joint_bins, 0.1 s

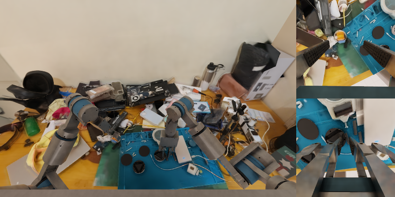R joints 142 -95 -127 -72 29 116 46, 379 -93 41, 0 0 -100, -8 -100 0, 21. L joints -109 -98 126 -114 -4 119 -10, 454 209 120, 22 -14 -97, -50 -87 1, 93. Torso joints 55. Base. Camera 50 2 766, 74 1 -67, 0 -100 -1

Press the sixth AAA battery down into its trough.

128 128 128 127 128 128 128 59 128 128 128 128 128 128 128 254 128 128 128 128
